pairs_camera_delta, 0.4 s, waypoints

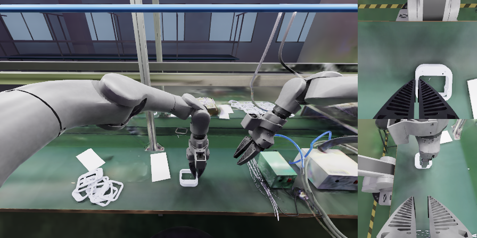R 259 174 627, -41 79 46, -1 -50 86, 32. L 88 278 713, 2 87 49, -100 2 2, 6. Base. Camera 627, 0 -86 -51

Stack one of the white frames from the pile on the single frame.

R: position x=+0 y=+0 z=+0 rotation rx=+0.0 ry=+0.0 rz=-0.1 grip=+1 | L: position x=+1 y=+5 z=+3 grip=-6 | base forward=+0 left=+0 turn_left=+0.0
